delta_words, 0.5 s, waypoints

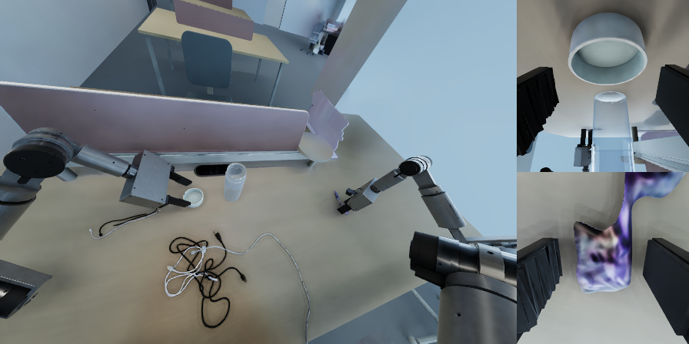R 540 530 281, 0 100 0, 77 0 63, 59. L -146 486 245, 62 77 14, -21 0 98, 72. Base. Head -20 54. Camera 547, 18 78 60, 97 -23 0

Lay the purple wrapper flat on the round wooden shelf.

R right 1 down 6 tipaway 0 close 2 L left 15 up 56 near 1 tipaway 0 B500500500 E500500
